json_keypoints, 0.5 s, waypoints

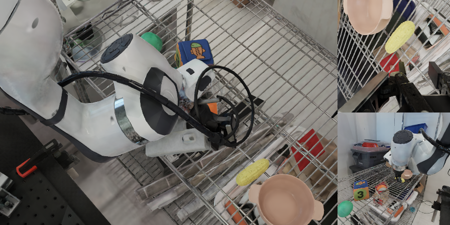R 630 -103 77, 33 -53 -78, -52 59 -62, 39. Camera 342 -249 852, 29 33 -90, 75 -66 0
{"arm": {"points": [590.5, -39.6, 170.7, 645.5, -120.5, 95.1, 614.8, -85.2, 58.4]}}

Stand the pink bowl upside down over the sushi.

{"arm": {"points": [529.5, -84.5, 116.4, 595.0, -189.0, 107.5, 584.6, -173.5, 50.4]}}
